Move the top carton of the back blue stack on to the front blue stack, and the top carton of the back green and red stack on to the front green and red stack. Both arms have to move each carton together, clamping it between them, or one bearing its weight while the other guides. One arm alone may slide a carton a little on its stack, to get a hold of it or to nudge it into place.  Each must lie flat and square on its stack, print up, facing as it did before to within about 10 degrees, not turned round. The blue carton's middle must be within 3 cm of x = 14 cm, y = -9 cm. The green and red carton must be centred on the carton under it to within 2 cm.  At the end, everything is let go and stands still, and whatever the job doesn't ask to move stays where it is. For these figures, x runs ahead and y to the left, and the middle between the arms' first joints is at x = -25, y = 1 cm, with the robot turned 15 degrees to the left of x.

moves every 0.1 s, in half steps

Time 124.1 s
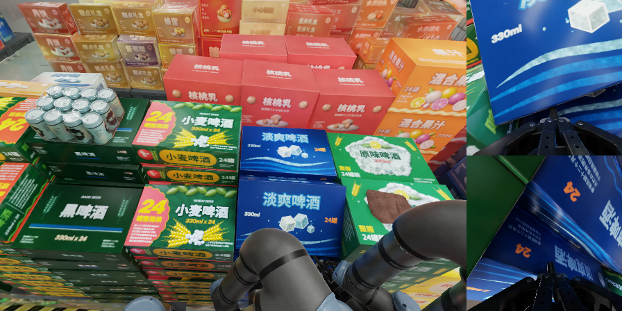C547 R588735331459523588428551453000 L533736335503538592593532483000

R497490494 L499490493
R497490494 L499492496
R497490497 L499494499
R497492500 L500496500
R499496501 L499498501
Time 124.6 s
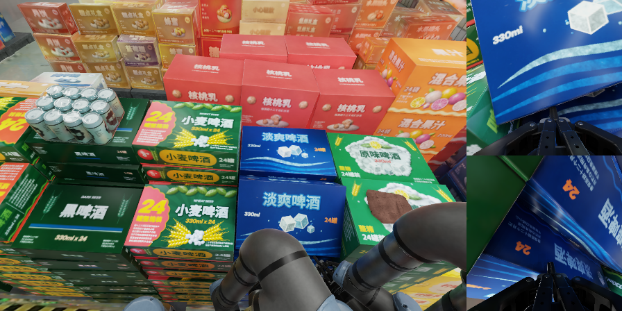C547 R588734330459523588428551453000 L533735334503538592593532483000

R500500500 L500500500
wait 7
R501504499 L500502500
R503506500 L500504500
R504508502 L501508501
R504510504 L500508503
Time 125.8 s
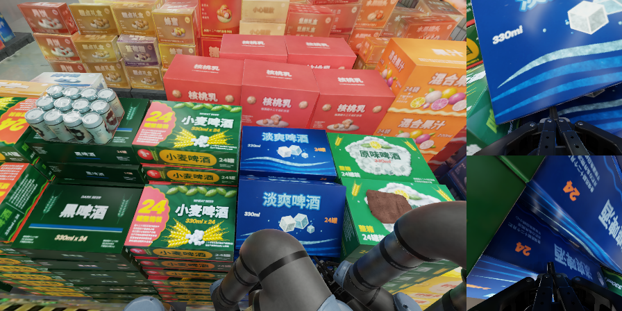C547 R588734330459522588428551454000 L533735334503538592593532483000

R503512506 L500510503
R503510506 L500508503
R501508507 L500506503
R501508507 L500506503
R501508507 L500506503
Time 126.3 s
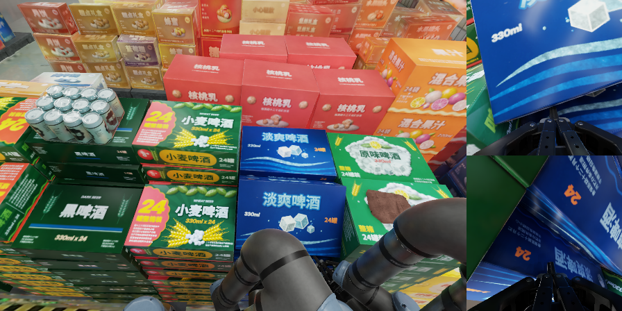C547 R589736331459522588428552454000 L533736335503538593593532484000

R500508506 L500506503
R500508506 L500504503
R500506506 L500504503
R500506506 L501502501
R500506506 L501502501
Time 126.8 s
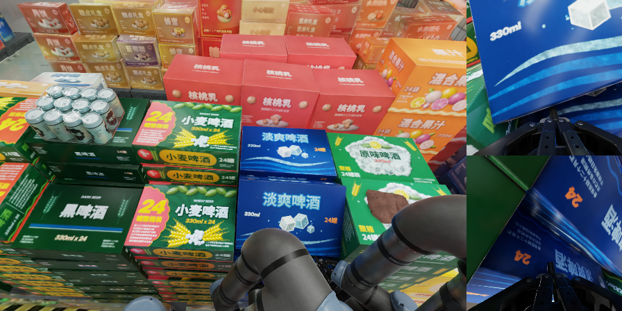C547 R589737332459522588428552454000 L533737335503538593593532483000

R500506506 L501502501
R500506506 L500502503
R498506504 L500502503
R500504503
L501498501
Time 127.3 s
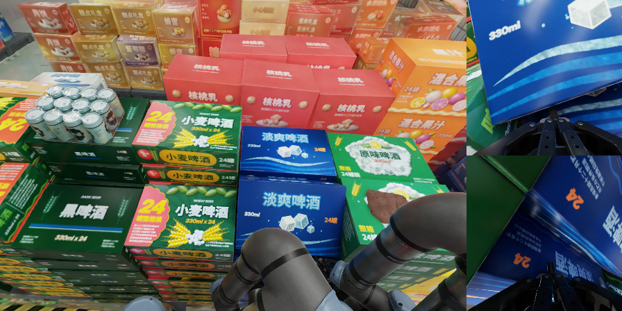C547 R589737333459522588428552454000 L533737336503538592593532483000

R500498500 L501496501
R499494499 L500492500
R499494499 L500494500
R500496500 L500494500
L500496500
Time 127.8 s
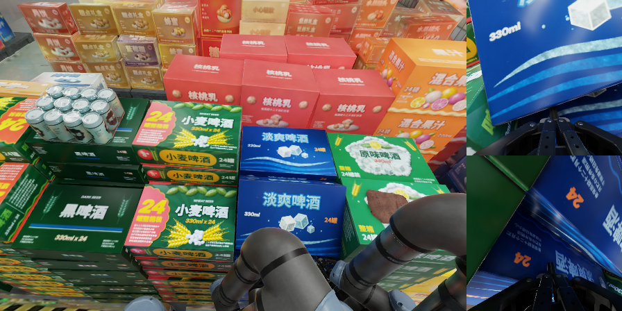C547 R589737333459523588428551454000 L533737336503538592593532483000

hold
hold
R500498500 L500496500
R500496500 L500494500
R500496500 L500494500
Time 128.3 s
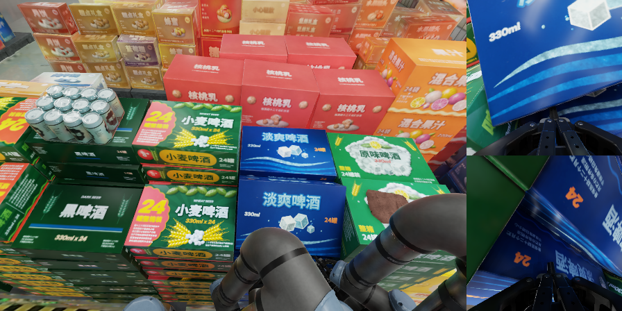C547 R589737333459523588428551453000 L533737336503538592593533483000

R500494500 L500492500
R500496500 L500494500
R500496500 L500494500
R500500500500500500500 L500500500500500500500
hold
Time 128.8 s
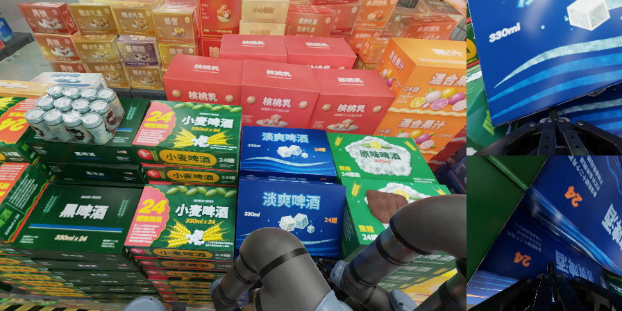C547 R589737333459523588427551453000 L533736336503539592593533483000

R501500499 L499500499
R502500496 L499500496
R501510499 L499500496
R500510500 L499500496
R500510500 L499500496
R500508500
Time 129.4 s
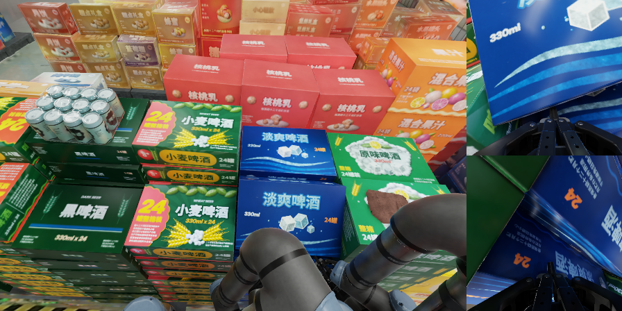C547 R589737333459523588428551454000 L533736335504539592593533483000

R500506500
R499504499
hold
hold
hold
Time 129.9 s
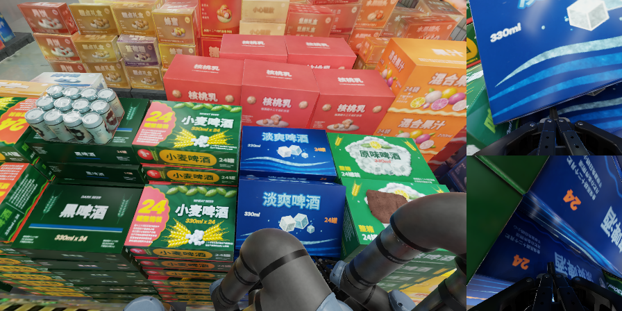C547 R589738333459523588428551453000 L533736335503538592593533483000

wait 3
R500496500 L500504503
R500494503 L501506507503500497500
R498492504 L502504509
R498490504 L502502509
R500490503 L503498506
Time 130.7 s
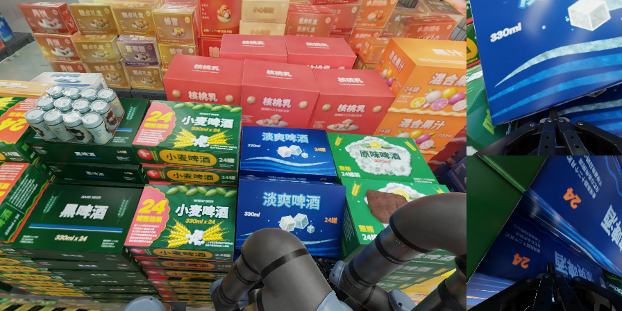C547 R588737333459523588427551453000 L533737336504537593593532483000

R500490503 L501496504
R499490501 L500494500
R499490501 L500492497
R497490500 L500488494
R499488499 L500486494
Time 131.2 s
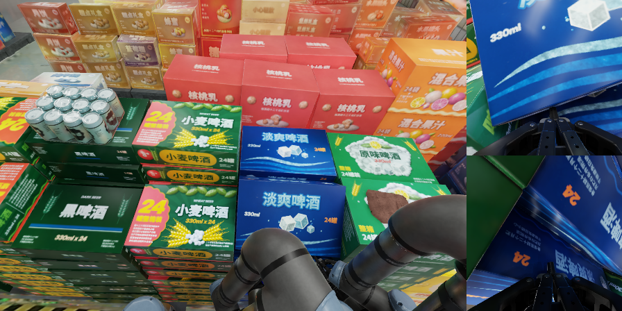C547 R588736333460524588427550453000 L533736336504538593593532483000

R499486499 L500486494
R500486497 L500486494
R500484494 L500486494
R500484494 L500484494
R502486496 L500486497
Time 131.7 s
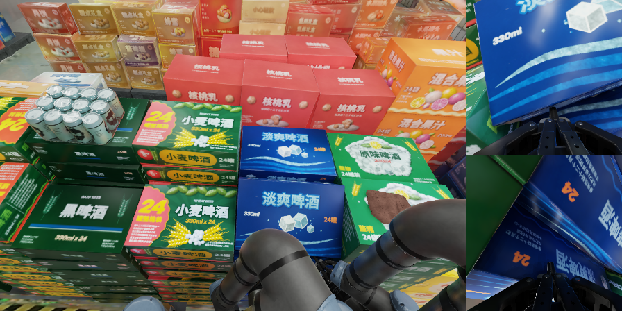C547 R588735331460524588427550453000 L533735334504538593593533483000

R501488499 L501488499
R503492500 L501490499
R504492502 L501490499
R500500500500500500500 L500500500500500500500
hold
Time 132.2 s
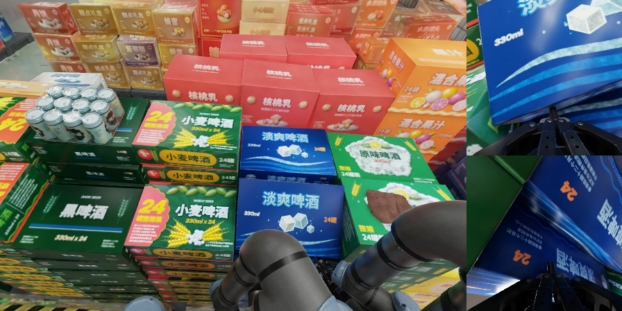C547 R588735331460524588427549453000 L533735334504538592593533483000

R501500499
hold
hold
hold
hold
hold
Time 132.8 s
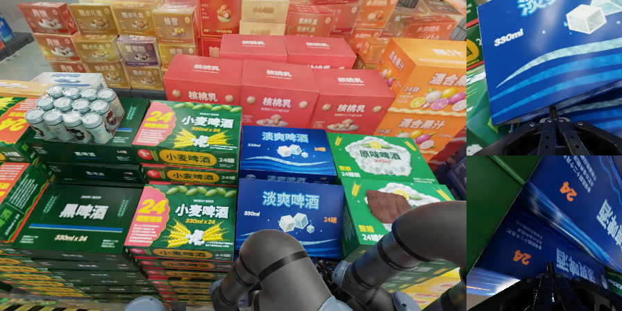C547 R588735331460524588427549453000 L533735334504538592593533483000

hold
R500496500503498497500 L500498500
R499494501506498497500 L500496500500498497500
R500492500506498497500 L501494499
R500492500 L500492497
R500492497 L500492494
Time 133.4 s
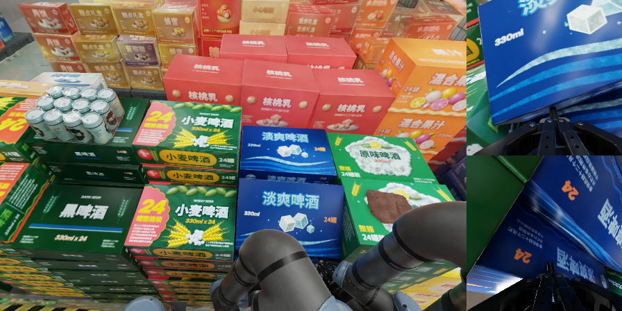C547 R588734330459523588427550453000 L533735334504538592593532483000

R500492497 L500490494
R500500500500500500500 L500500500
L500500500
hold
hold
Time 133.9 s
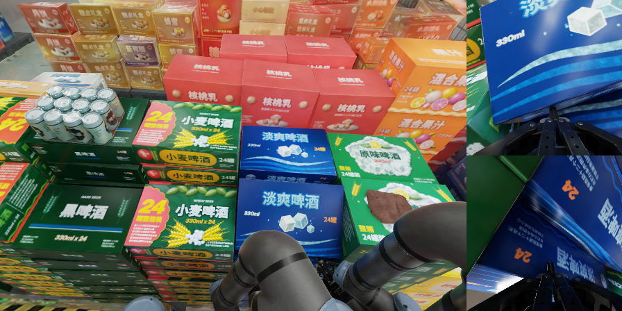C547 R588734330459523588427551453000 L533734334504538592593532483000

hold
hold
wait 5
R499498499501500499500 L500498500
R500496497503498497500 L500496500
R500492494 L500492497
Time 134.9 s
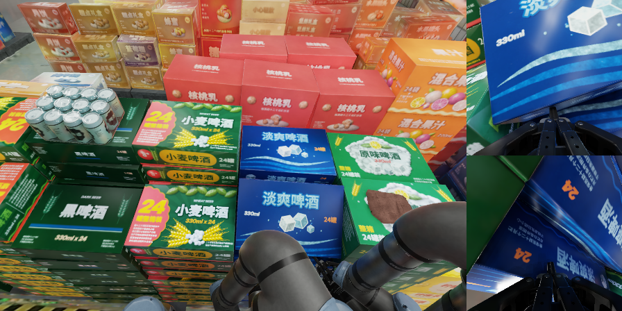C547 R588734330459523588428551454000 L533734334503538593593532484000

R500490494 L499488496
R500490494 L499486493
R499488493 L500484492
R497488494 L500484492
R499488493 L500484494
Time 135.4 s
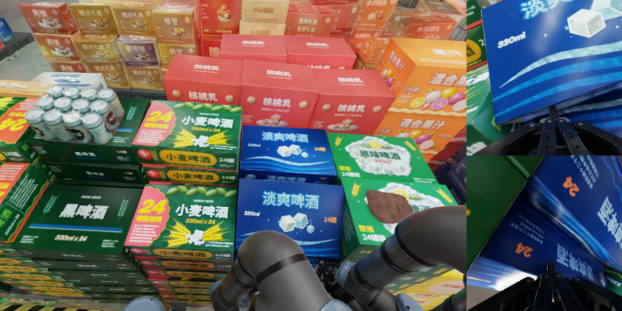C547 R588732329459523588428552453000 L533733333503538592593532483000

R497492494 L500486494
R499494493 L500490494
R500496492 L499492493
R499496493 L500494494
R499498496 L500498494
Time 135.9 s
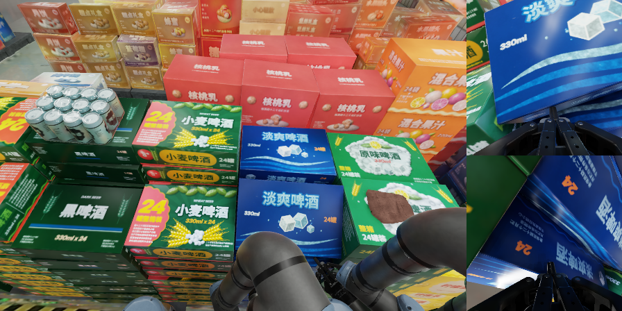C547 R587732328459522588428552454000 L533732332503538592593532484000

L500502497
R499502501 L500504497
L500504497
L500504500
R497502503
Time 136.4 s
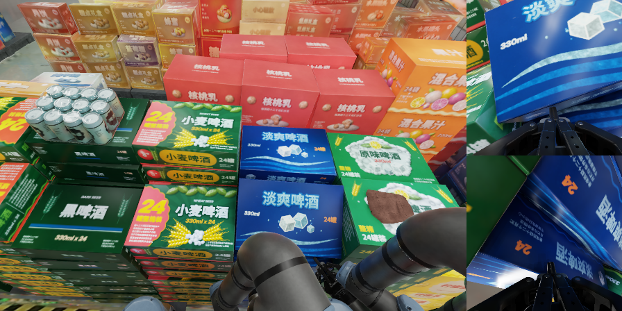C547 R587732328459522588428552454000 L533732332503538593593532484000

R497502503 L501502501
R500500500 L500500500
hold
hold
hold
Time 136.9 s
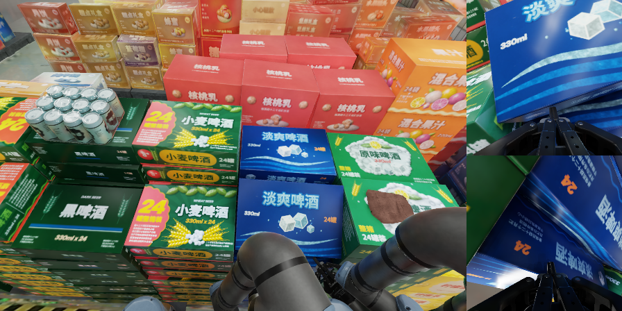C547 R587732328459522588428552454000 L533732332503538593593532484000

hold
hold
hold
hold
hold
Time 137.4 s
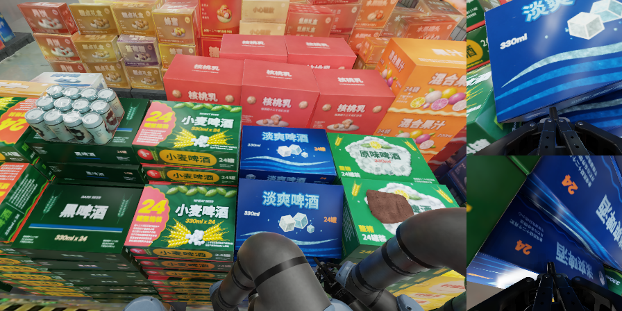C547 R587732328459522588428552454000 L533732332503538593593532483000

R498506504 L500502503
R498508504 L501504504
R498512507 L500506506
R500512506 L501508504
R500510506 L501508504
R501510507 L501508504
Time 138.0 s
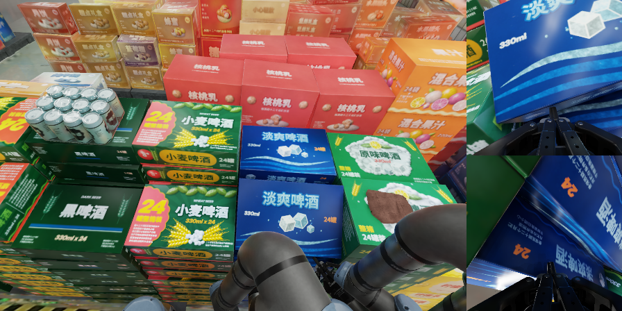C547 R587733329459522588428552454000 L533733332504538593593532483000

R500510508 L500508506
R500508506 L500508506
R498504504 L500502506
R500500503 L501498504
R499496501 L500496503
